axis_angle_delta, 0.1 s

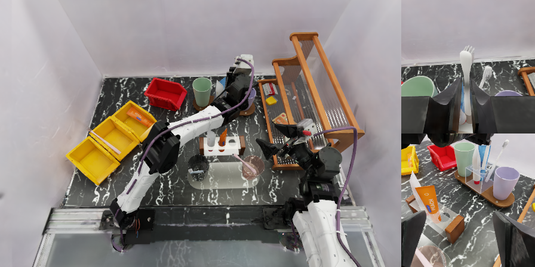R 245 -214 227, 80 60 5, 60 -80 -1, 90. L 506 -106 247, 100 1 -3, 1 -100 -8, 7. Camera -123 11 849, 51 2 -86, 0 -100 -2

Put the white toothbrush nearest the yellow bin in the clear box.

right position: 0.0 0.0 0.0; rotation: -0.82 -0.45 -0.35 0.1; gripper: 9.0
left position: 0.0 -0.7 -5.1; rotation: 0.91 0.37 0.18 2.8; gripper: 0.0
